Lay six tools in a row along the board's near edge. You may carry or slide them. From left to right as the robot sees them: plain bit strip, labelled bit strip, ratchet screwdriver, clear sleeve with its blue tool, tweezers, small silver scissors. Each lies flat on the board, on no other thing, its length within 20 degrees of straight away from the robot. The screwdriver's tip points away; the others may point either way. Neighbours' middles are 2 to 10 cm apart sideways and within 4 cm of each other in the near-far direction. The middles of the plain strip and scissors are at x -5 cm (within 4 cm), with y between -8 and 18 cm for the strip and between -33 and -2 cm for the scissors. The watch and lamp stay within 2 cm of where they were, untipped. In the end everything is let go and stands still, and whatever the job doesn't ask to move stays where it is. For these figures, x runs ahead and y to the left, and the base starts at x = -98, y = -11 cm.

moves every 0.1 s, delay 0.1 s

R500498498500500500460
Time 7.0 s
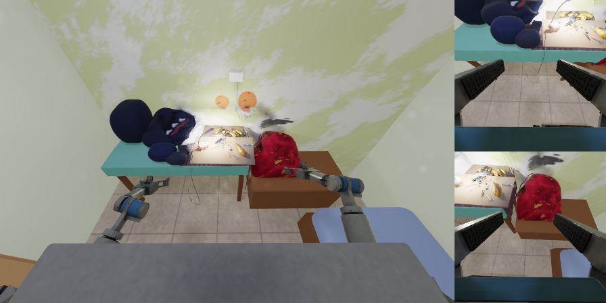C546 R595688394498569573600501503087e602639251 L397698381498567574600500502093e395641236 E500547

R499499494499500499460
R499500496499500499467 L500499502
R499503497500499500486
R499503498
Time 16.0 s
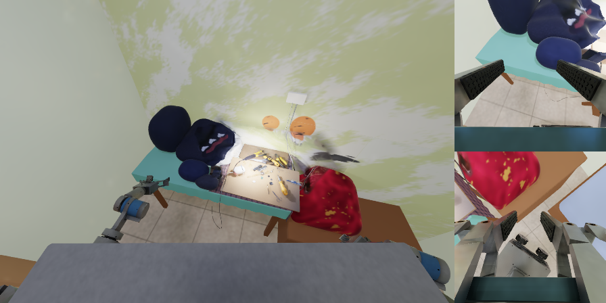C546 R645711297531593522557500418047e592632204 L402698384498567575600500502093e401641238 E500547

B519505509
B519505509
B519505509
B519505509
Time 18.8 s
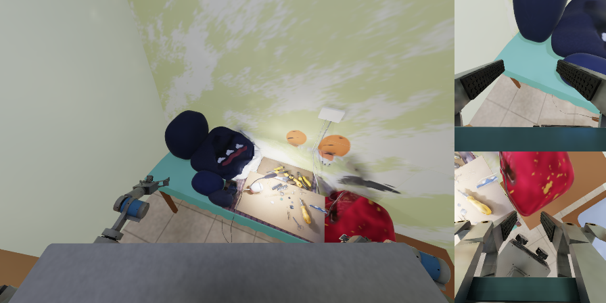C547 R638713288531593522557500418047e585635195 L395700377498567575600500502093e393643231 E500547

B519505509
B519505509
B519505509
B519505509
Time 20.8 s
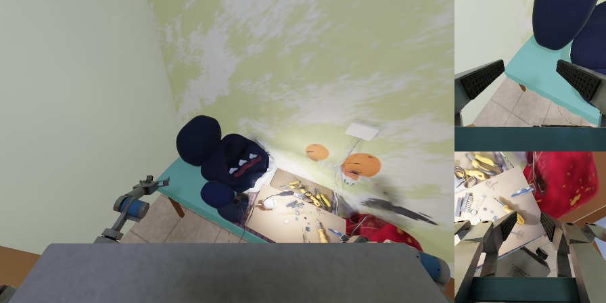C546 R640709296531593522556500417047e587630204 L398696386499567575600500501093e395639240 E500547

B519505509
B519505509
B519505509
B519505509
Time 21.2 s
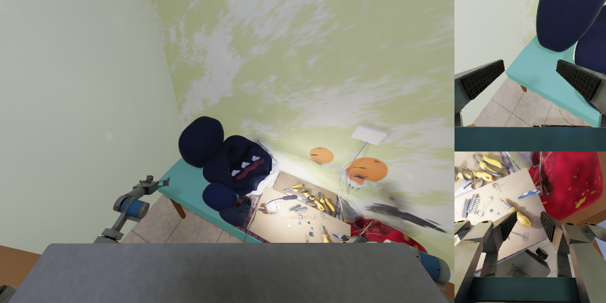C547 R643711295531593522557500418047e589633202 L400698383498567575600500502093e398641237 E500547

B519505509
B519504509
B519504509
B520504509
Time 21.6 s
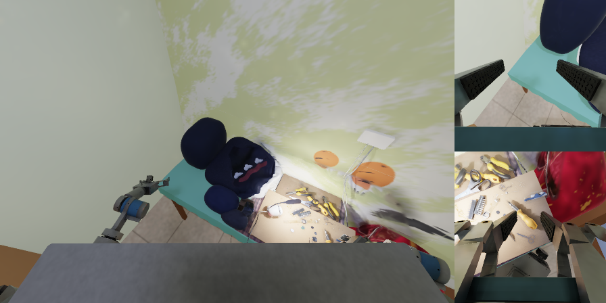C546 R643709298531593522557500418047e590631205 L400697386498567575600500502093e399640240 E500547

B520505509
B520505509
B515504507
B510503504
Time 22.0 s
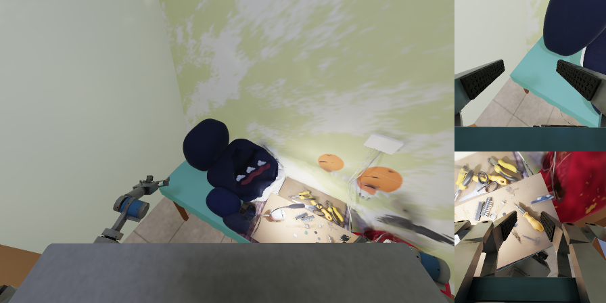C546 R642709297531593522557500418047e589631204 L399696386498567575600500502093e398639240 E500547

B505501502
hold
hold
hold
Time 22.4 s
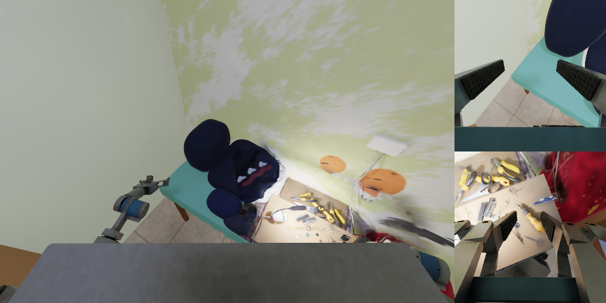C547 R636712292531593522557500418047e583634200 L394700380498567575600500502093e392643235 E500547

R502502501e501501501
R507508503499502500500e502504509
R514515507499505501500e503508519
R520521511499508501500e503511529
R523526515498509502500e504513538
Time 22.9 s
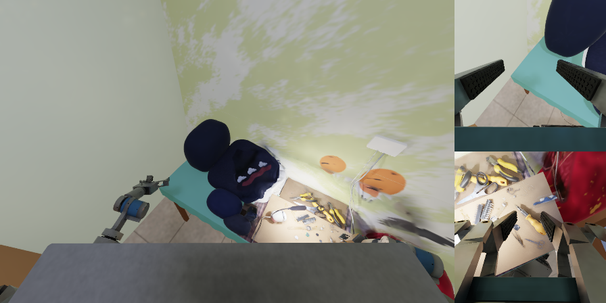C547 R641719294531593518551500414047e584637207 L394700380498567575600500502093e392643235 E500547

R522529519497510503500e506513546
R519530523497511504500e507511551
R513531528497510505500e507508556
R505529532498510506500e506504558
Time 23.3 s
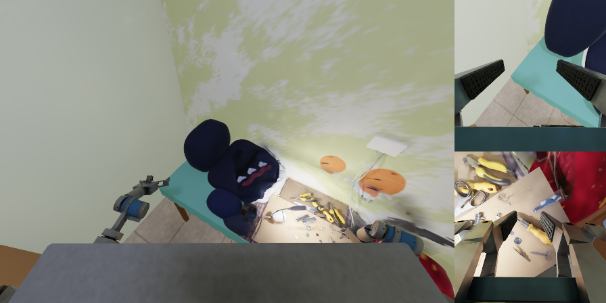C547 R649734305526596507535498406047e587641231 L394700380498567575600500502093e392643235 E500547

R496527536498509508500e506499559
R489523539498508509500e508495559
R481517543498506510500e507491557
R475512544499504510500e506488553
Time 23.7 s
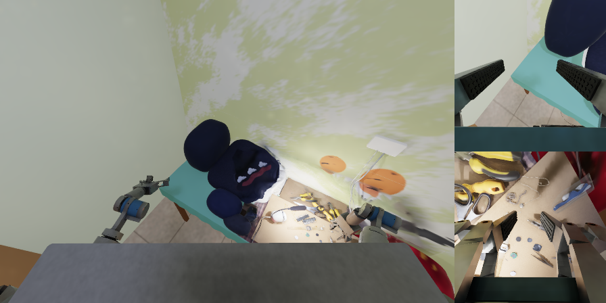C547 R644743319514599502526498403047e589639252 L394700380498567575600500502093e392643235 E500547

R473506542500503509500e505486546
R471502539500501508500e505485540
R474499533500500507500e505486533
R481498525500500505500e504489524
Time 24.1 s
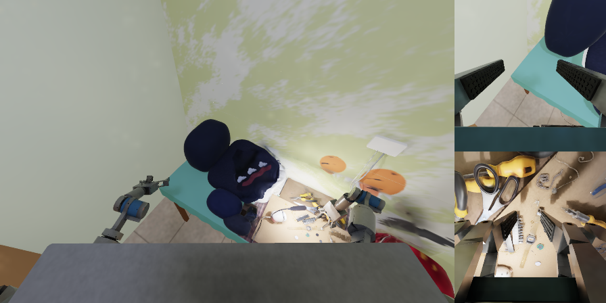C547 R632745334502600501524500403047e591634268 L394700380498567575600500502093e392643235 E500547

R488498516e503493514
R496498506e501497505
hold
hold
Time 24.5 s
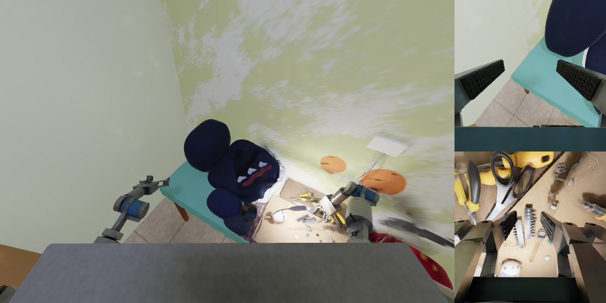C547 R630745338500600501523501403047e592632273 L394700380498567575600500502093e392643235 E500547

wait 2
R501505498500501501500
R502509496500503501500
R502510497
R501511499
R501507500
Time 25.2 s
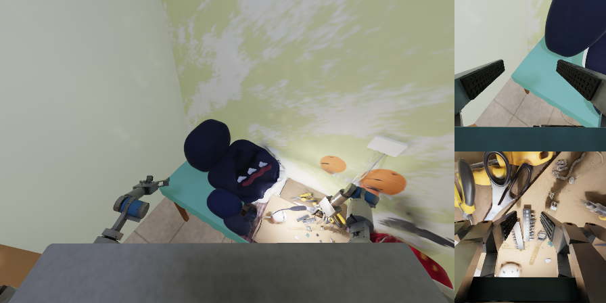C547 R630749337499600501521501402047e594632273 L394700380498567575600500502093e392643235 E500547

R500505500
R500507500
R500506500
R501504501
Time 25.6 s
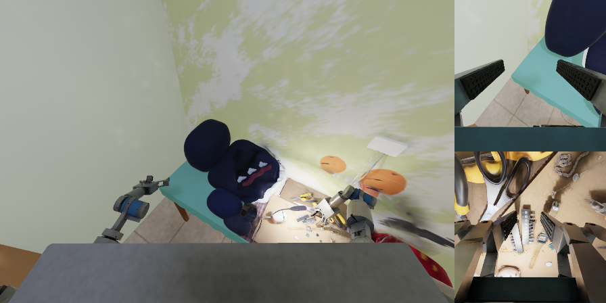C547 R630751337499600501521501402047e595632273 L394700380498567575600500502093e392643235 E500547

R500502501
R501501500
R500501500500500500467
R500500500500500500467
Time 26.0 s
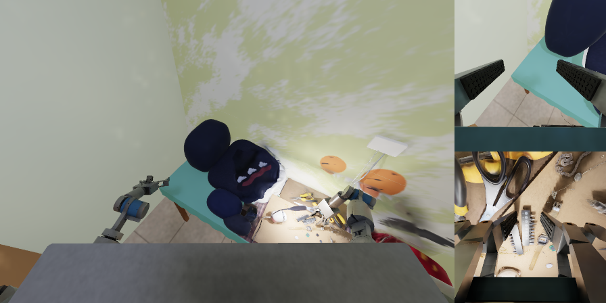C547 R630752337499600501521501402033e595631274 L394700380498567575600500502093e392643235 E500547

R500500500500500500479
R500500500500500500485
R500500500500500500485
R500500500500500500485
R500497500
R500495500
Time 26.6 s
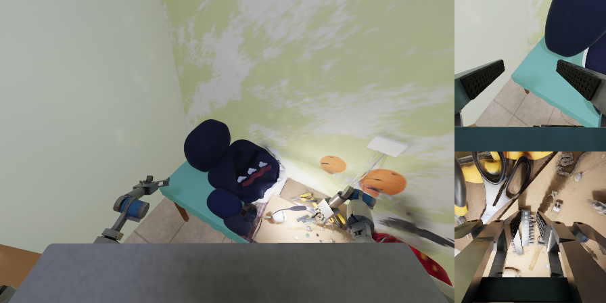C547 R631752337500600501520501402030e595631274 L394700380498567575600500502093e392643235 E500547

R500493500
R499491500
R499490500500491500490
R500490500500483500490
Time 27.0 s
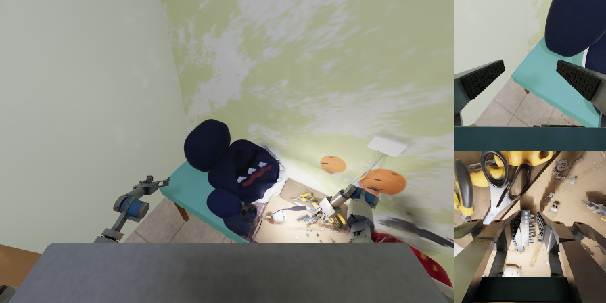C547 R631748337499600501526501403030e594632273 L394700380498567575600500502093e392643235 E500547

R500490499500482500490
R500490499500482500490
R499494500500490500490
R500499500
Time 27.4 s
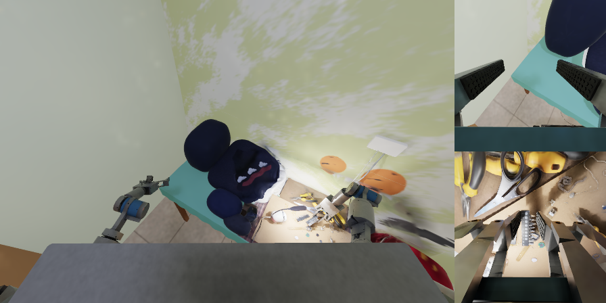C547 R630744337499600501548501412030e593633271 L394700380498567575600500502093e392643235 E500547

hold
hold
R501500496500499499490e499502496
R502502485499496496490e496509482
R499504472499491494490e495515465
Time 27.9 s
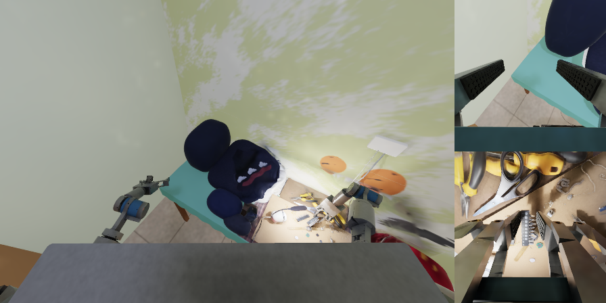C547 R631744335502600501550500413030e593635265 L394700380498567575600500502093e392643235 E500547

R486505463499486495490e493518450
R469504457499482496490e493517440
R448503453499479499490e492513434
R431501451498478503490e493507435
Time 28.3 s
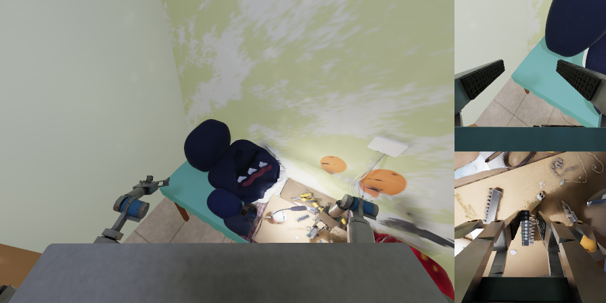C547 R619745318508600502571496429030e590641244 L394700380498567575600500502093e392643235 E500547

R424498452498479505490e495502442
R432497456499483506490e496498452
R457498471499490505490e497498471
R484499488499496502490e499499490
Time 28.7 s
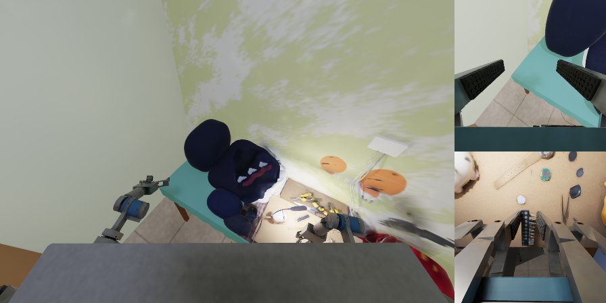C547 R591744300500600500586500450030e588642225 L394700380498567575600500502093e392643235 E500547

R498500498
hold
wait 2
R497502502
R495504505
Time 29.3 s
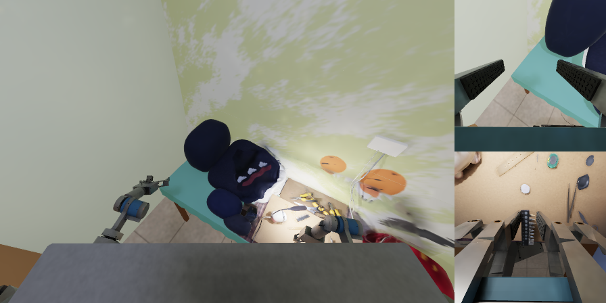C547 R590745300500600500587500450030e587642224 L394700380498567575600500502093e392643235 E500547

R494505507
R494505507
R493504506
R494504506
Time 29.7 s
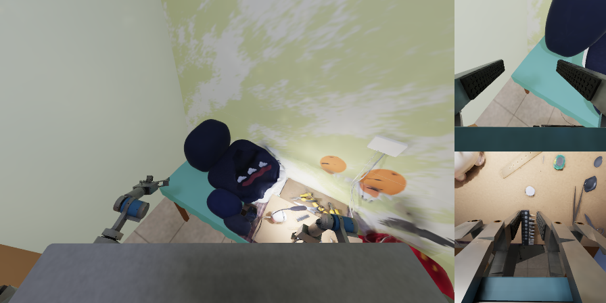C547 R588747303500600500586500450031e586642227 L394700380498567575600500502093e392643235 E500547

R494505506
R494505506
R493505507
R493505507
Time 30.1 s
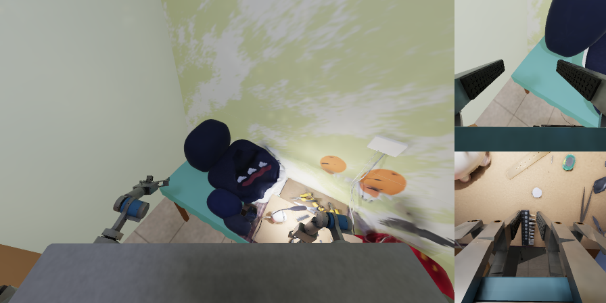C547 R585749305500600500586500450031e585642229 L394700380498567575600500502093e392643235 E500547

R497505504
R499505501
R500505500
R500504500
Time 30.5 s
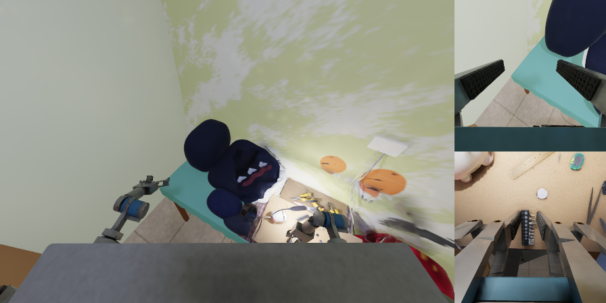C547 R584751306500600500586501450031e584642230 L394700380498567575600500502093e392643235 E500547

R500503500
hold
R500501501500500500517
R500500501500500500517
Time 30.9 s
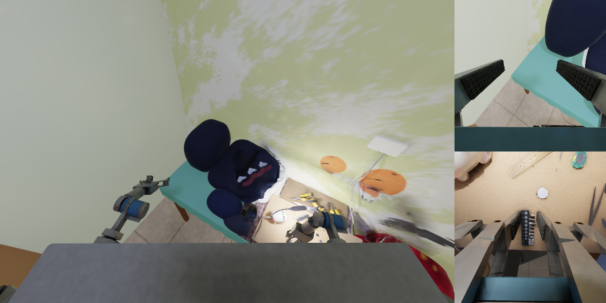C547 R584752306499600500586501450038e584642231 L394700380498567575600500502093e392643235 E500547

R500500500500500500514
hold
hold
hold
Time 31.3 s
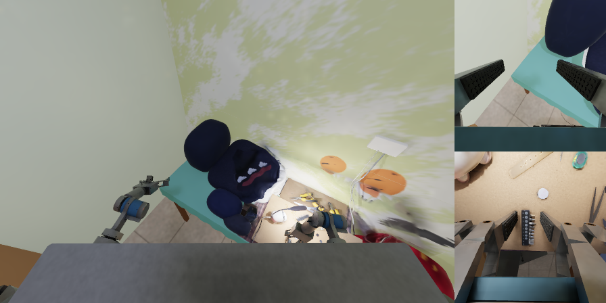C547 R584752306499600500586501450045e584642231 L394700380498567575600500502093e392643235 E500547

hold
R500497500
R500495500
R502493498
R504492496
R506493494500508500500
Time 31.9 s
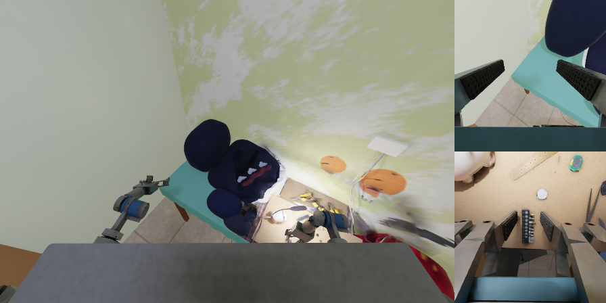C547 R585749306500600500585501448045e584642229 L394700380498567575600500502093e392643235 E500547

R508494492500517500500
R507494492500519500500
R506493492500518500500
R507493492500518500500
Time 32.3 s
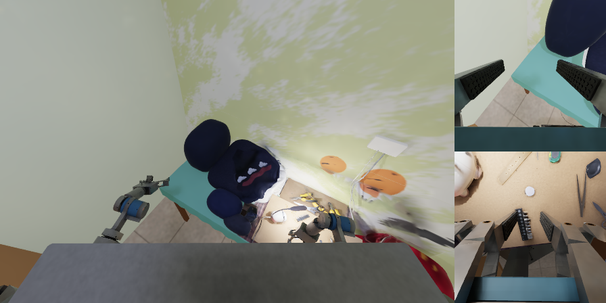C547 R588746303500600501570501429045e582642226 L394700380498567575600500502093e392643235 E500547

R507494491500519500500
R507494491500519500500
R506494492500518500500
R506493493500516500500
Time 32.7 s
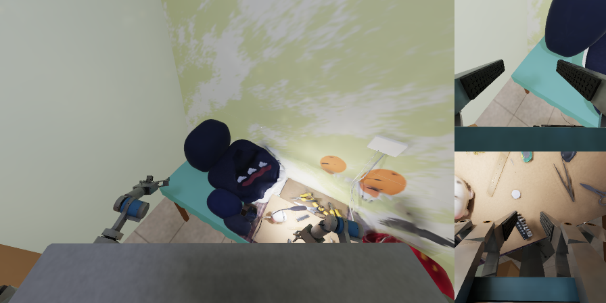C547 R591743299500600501544501410045e578641223 L394700380498567575600500502093e392643235 E500547

R507493492500515500500
R507494492500508500500
R506494492
R504496495
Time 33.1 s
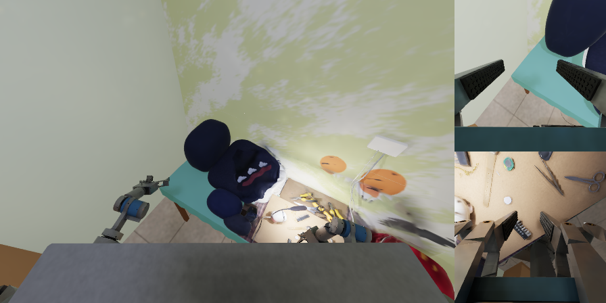C547 R594740296500600501534501406045e576640221 L394700380498567575600500502093e392643235 E500547

R502499499
hold
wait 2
R505502504e502501505
R519507516500501499500e506504520
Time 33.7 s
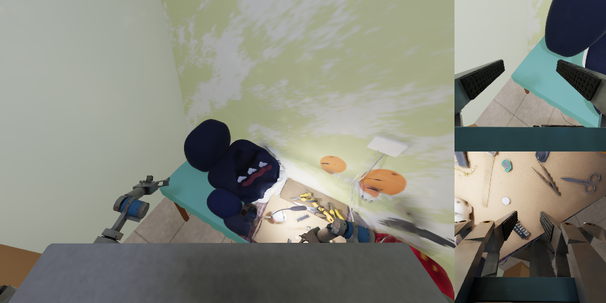C547 R595740296500600500534500406045e578640224 L394700380498567575600500502093e392643235 E500547

R536511531499501497500e512505538
R545512544499501497500e517504554
R548508554e519499563
R543503558e521494566
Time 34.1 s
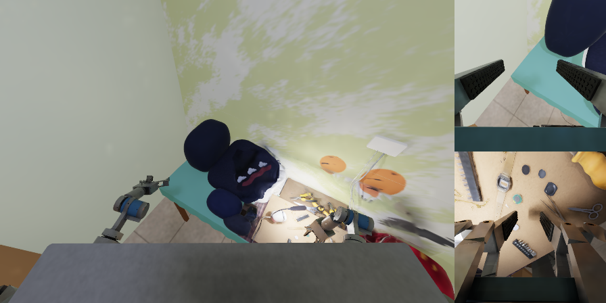C547 R612746313503600499534498406045e583640242 L394700380498567575600500502093e392643235 E500547

R534498558e521488564
R523493554501500502500e518485556
R514491543502499503500e515485544
R507493527e509490525
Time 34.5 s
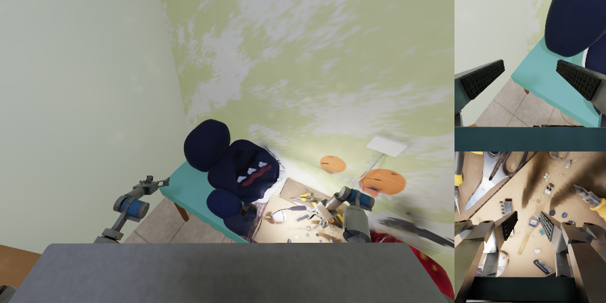C547 R623743336501600501534501406045e590636264 L393700380498567575600500502093e392643234 E500547

R503497511e504495511
R501499502
hold
hold
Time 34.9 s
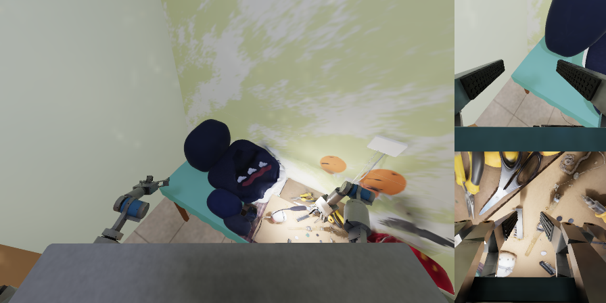C547 R624743337500600501534501406045e591635268 L394700380498567575600500502093e392643235 E500547

hold
R497503502
R493505504
R492505505
R492505505
R492505504500501501500
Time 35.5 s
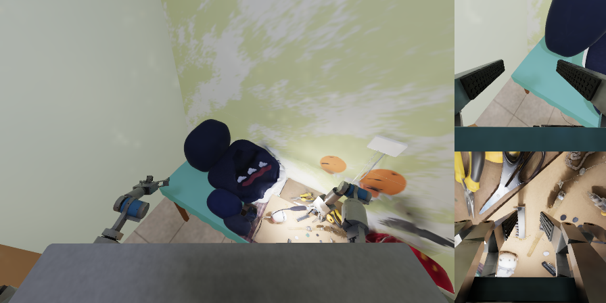C547 R621745339500600501533501406045e591634269 L394700380498567575600500502093e392643235 E500547

R492505504
R492506505
R492506505
R492505505
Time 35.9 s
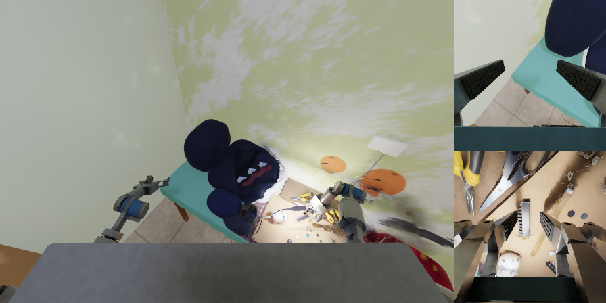C547 R617748341499600501532501405045e590633271 L394700380498567575600500502093e392643235 E500547

R493504504
R495503503
R498501501
R500501500
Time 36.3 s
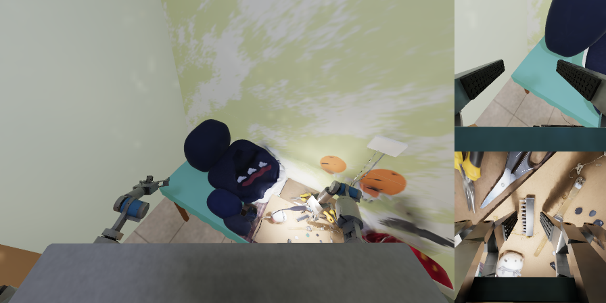C547 R615749342499600501533501405045e590633272 L394700380498567575600500502093e392643235 E500547

R500504500
R500506500
R500504500
R500503500
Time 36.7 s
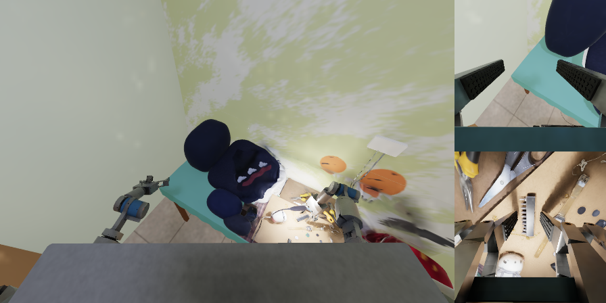C547 R615751342499600501533501406045e591632273 L394700380498567575600500502093e392643235 E500547

R500503500
R500502500
R500502500
R500501500500501500465
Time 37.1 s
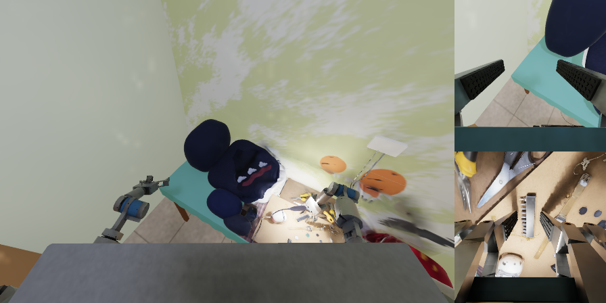C547 R615752341499600501533501406045e591632273 L394700380498567575600500502093e392643235 E500547

R500500501500501500465
R500500500500500500477
R500500500500500500483
R500500500500500500483
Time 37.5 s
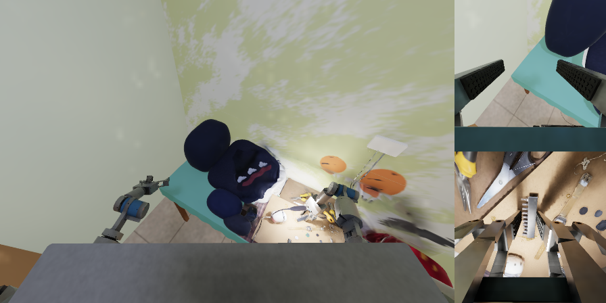C547 R615752342499600501532501405029e591632273 L394700380498567575600500502093e392643235 E500547

R500500501500500500483
R500498500
R500495500
R500493500
R499491500
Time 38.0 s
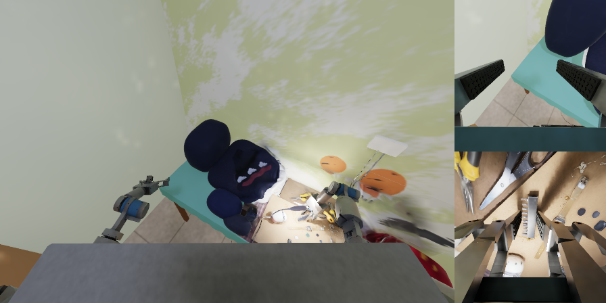C547 R616749342499600501532501405029e590632273 L394700380498567575600500502093e392643235 E500547

R500490499
R500490499
R499495500
hold
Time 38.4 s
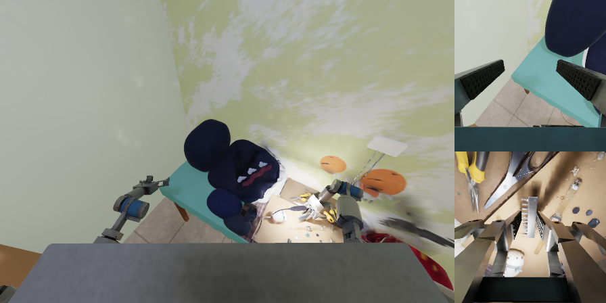C547 R616746342499600501532501405029e589633272 L394700380498567575600500502093e392643235 E500547

hold
hold
R502500496500498499490e500502496
R505500486500493499490e499506486
R509499473499486499490e499511475
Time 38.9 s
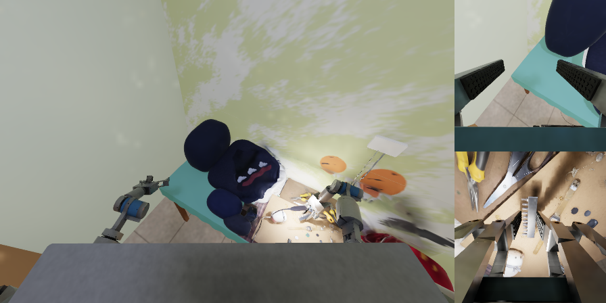C547 R617746340500600501537501407029e589635268 L393700380498567575600500502093e392643235 E500547

R508496463499481499490e499514464
R504493457499477500490e499514456
R499490456499474500490e499512453
R493487458500473500490e498509453
